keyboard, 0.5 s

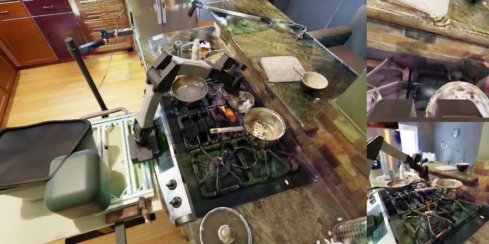R 277 751 708, 80 59 5, 27 -29 -92, 3. Camera 865, 0 81 58, 100 0 0

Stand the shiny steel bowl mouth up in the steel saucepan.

> a5 r66 w2 j3 x3
